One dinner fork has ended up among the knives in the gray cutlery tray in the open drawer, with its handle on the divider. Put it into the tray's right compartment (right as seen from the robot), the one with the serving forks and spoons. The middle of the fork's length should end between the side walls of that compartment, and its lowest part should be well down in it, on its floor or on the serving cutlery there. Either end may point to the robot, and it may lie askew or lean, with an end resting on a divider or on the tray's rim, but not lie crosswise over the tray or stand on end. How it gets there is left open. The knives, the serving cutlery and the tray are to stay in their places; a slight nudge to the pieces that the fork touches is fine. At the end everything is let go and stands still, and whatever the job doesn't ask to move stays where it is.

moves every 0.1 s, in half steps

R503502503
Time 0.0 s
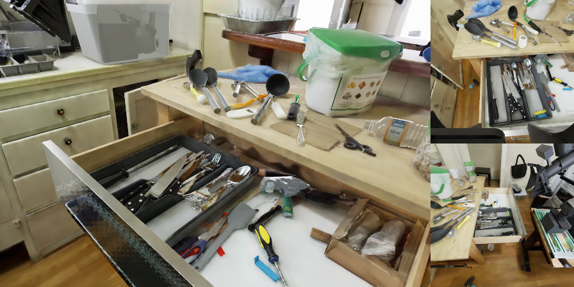C528 R426522392555567550567501426074

R515506511
R534512525500496500500
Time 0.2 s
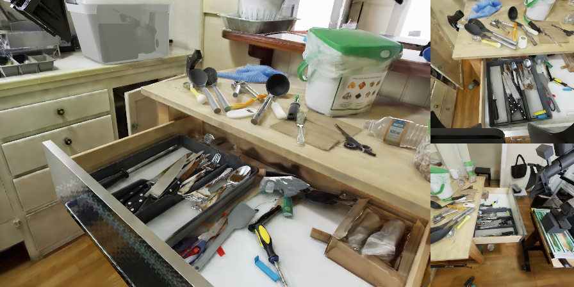C528 R427522393555566550567501426074

R554524541499494501500
R576538556497492503500
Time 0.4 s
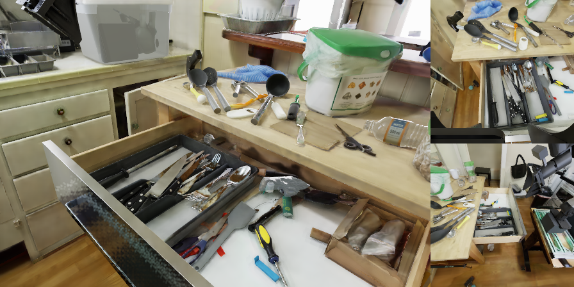C528 R431524396554567550567501426074

R591552563496490502500
R604564570497486500500
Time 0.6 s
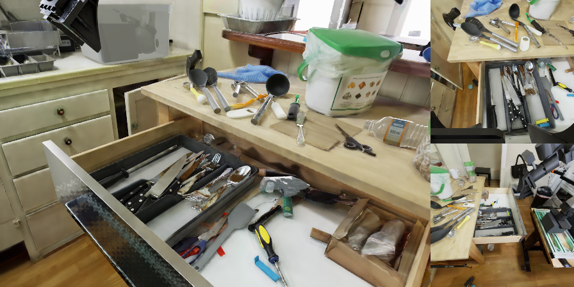C528 R438528401552569550568501427074

R616576572500484497500
R624590572501484496500
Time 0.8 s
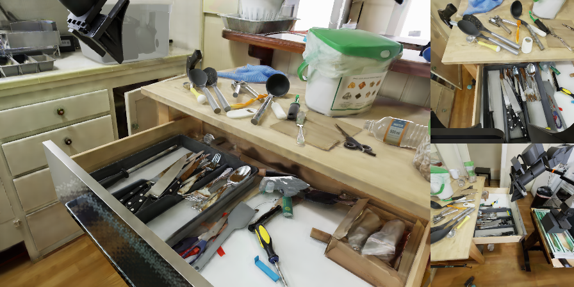C528 R447535406551570551570501429074

R628606570503482497500
R628620564504482496500
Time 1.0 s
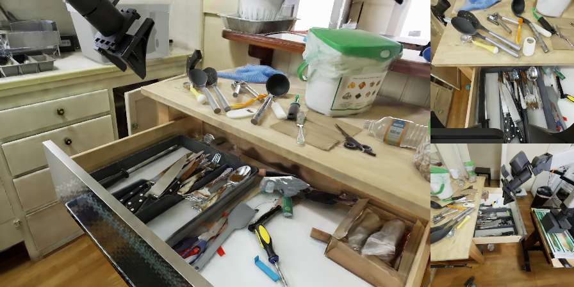C528 R457545411548570552572501431074

R625634559504480496500
R617644546504480493500
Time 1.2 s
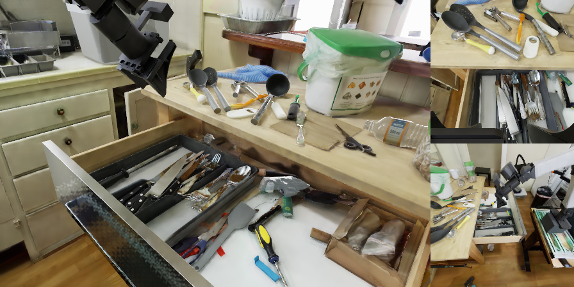C528 R467557414546571554575502433074

R608650538504480493500
R593652528504482493500
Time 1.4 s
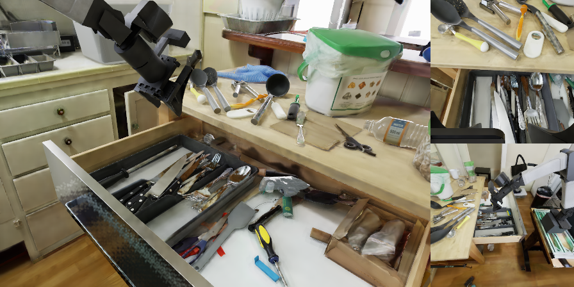C528 R475570417545571555577502436074

R582650520505482494500
R567640512505484494500
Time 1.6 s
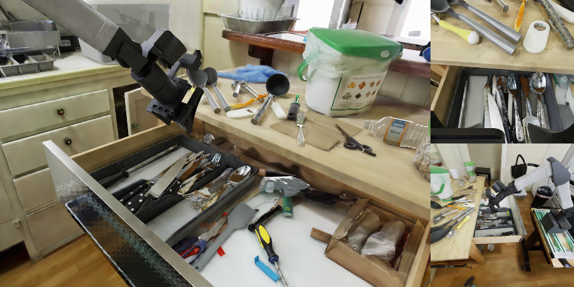C528 R481582417543570557579502438074

R554628506505484494500
R541610502505486494500
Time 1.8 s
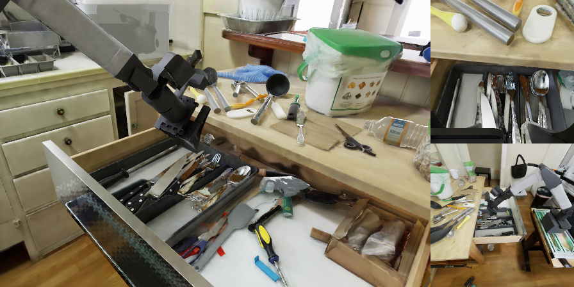C528 R485592417542570558580502440074

R528586501505488494500
R519558503503490494500
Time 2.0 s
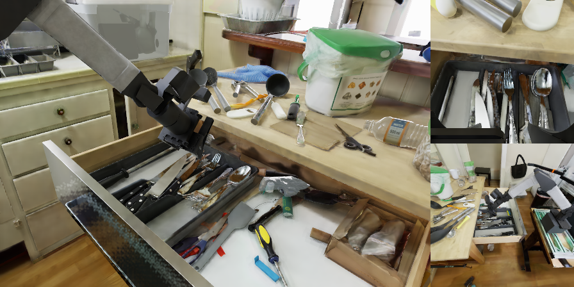C528 R487598417541569560581502442074

R510534504501492496500
R506518505503494497500
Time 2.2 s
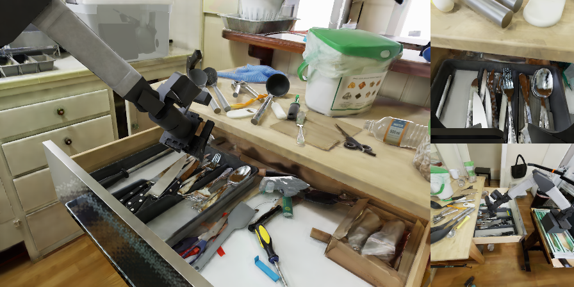C528 R488599417541568561582501443074

R503516503
R499522499
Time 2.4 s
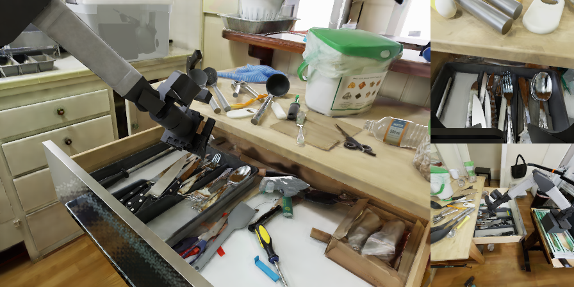C528 R488599418542567562582501443074

R496524496
R494526495
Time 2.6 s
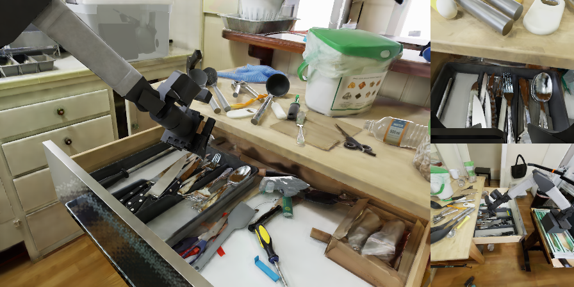C528 R489599418542566562583501444074

R494524495
R494522495
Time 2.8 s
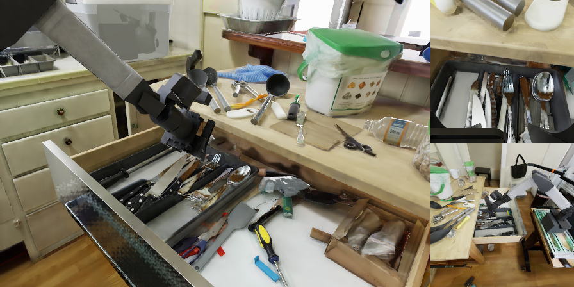C528 R488600418541567562583501444074

R496514496
R497504497
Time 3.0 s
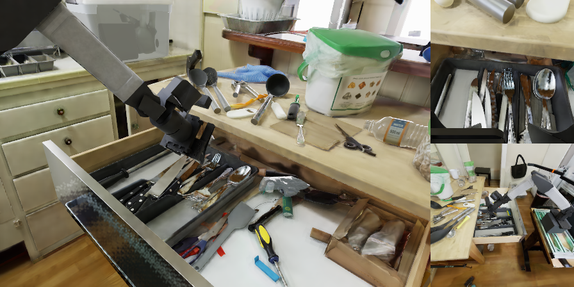C528 R488602418540567562583501444074

hold
hold
hold
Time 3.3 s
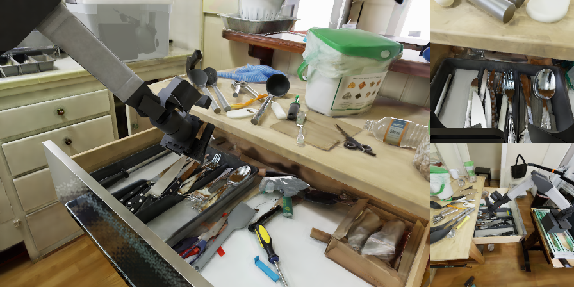C528 R488602418540567562583501444074

R506508503500500500460
R514516505501500499460
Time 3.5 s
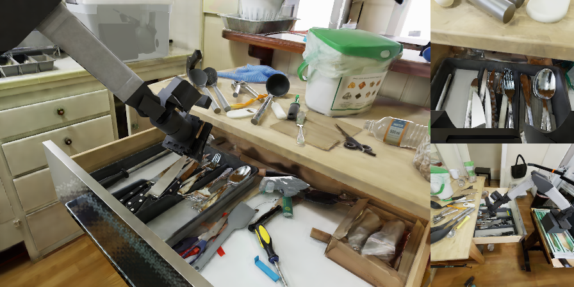C528 R488602418540567562583501444050

R522530509501500499463
R525542509501500499485
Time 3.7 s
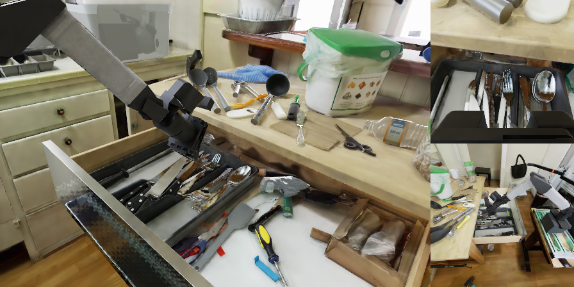C528 R490604419541566562583501444021

R523548507501500499506
R519544506
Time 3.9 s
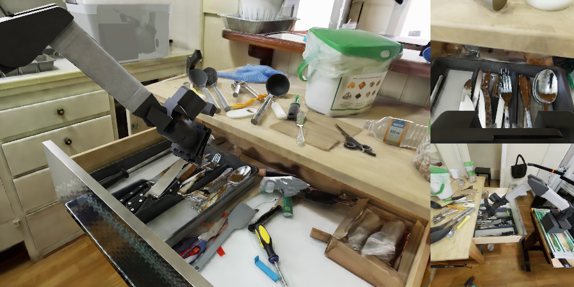C528 R492608419541567562583501444025

R513530506
R512520505503500497500
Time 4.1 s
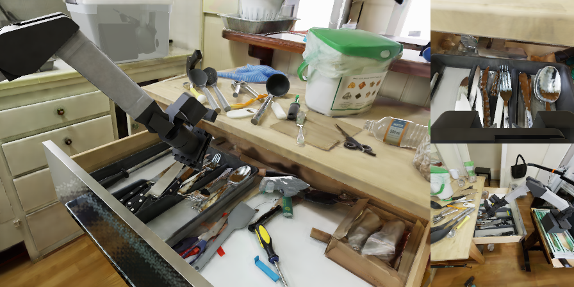C528 R492612419540567562583502444024

R510514507
R513512506
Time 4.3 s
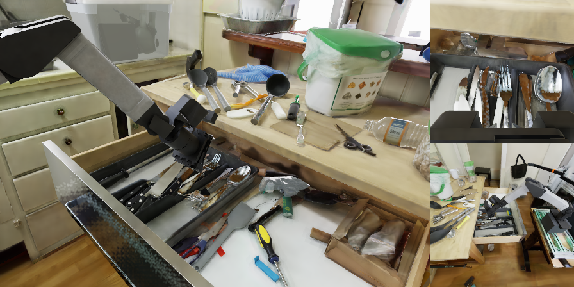C528 R493612419541566563583501444024

R509512505
R507514504
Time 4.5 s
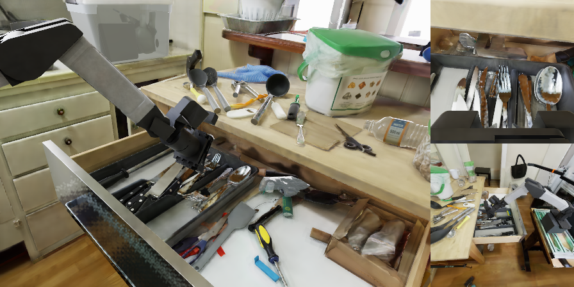C528 R493613420541566563583501444024

R506516503
R506516503
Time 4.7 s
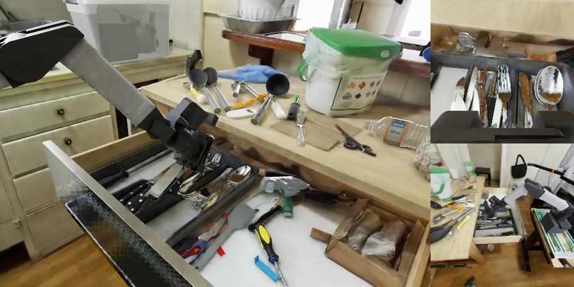C528 R493614420541566563583501444024

R504516501
R504514501
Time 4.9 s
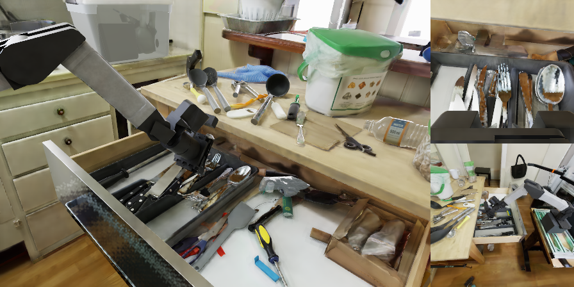C528 R493616420541566563583501444024

R504508501
R504504501
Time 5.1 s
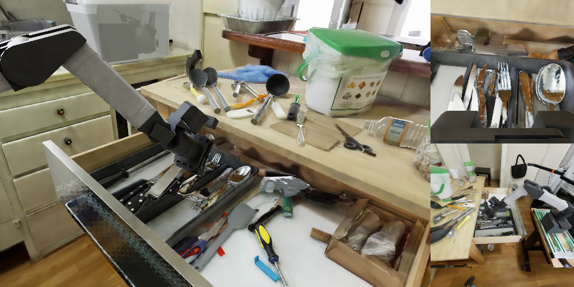C528 R493616420541566563583501444024

R504502501
R503502503
R503502503
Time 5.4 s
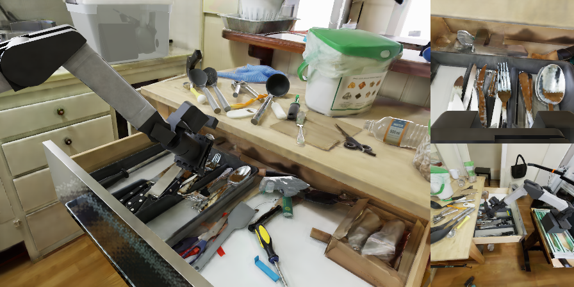C528 R494616420541566563583501444024

hold
hold
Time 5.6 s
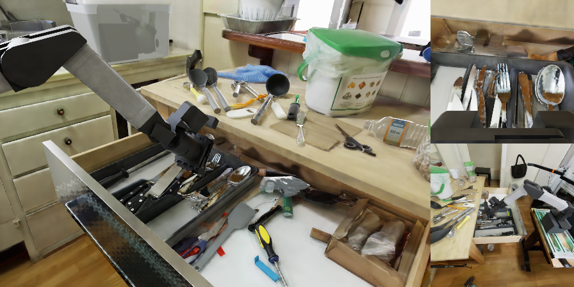C528 R494616420542565563583501444024

hold
hold
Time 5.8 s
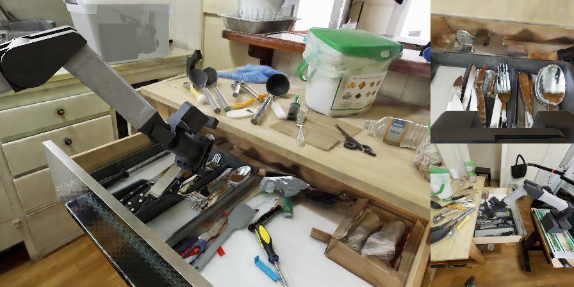C528 R494616420542565563583501444024

hold
hold
hold
